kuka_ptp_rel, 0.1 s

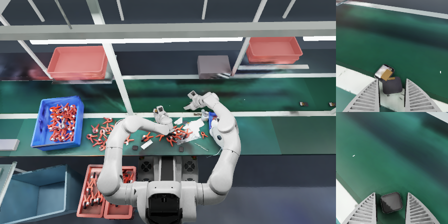R joints 4 -29 -123 -51 87 -29 25, 720 -169 19, 37 33 -87, 67 -74 0, 58. L joints -9 2 140 -88 -161 -38 55, 657 72 20, 66 24 -71, 35 -94 0, 50. Camera -85 -25 1367, 49 1 -87, 0 -100 -1

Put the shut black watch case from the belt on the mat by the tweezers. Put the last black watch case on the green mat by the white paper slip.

R: PTP_REL {A1 -0.02, A2 -0.15, A3 0.07, A4 0.01, A5 0.09, A6 0.23, A7 0.29}
R: GRIP(52.6)
L: GRIP(45.5)
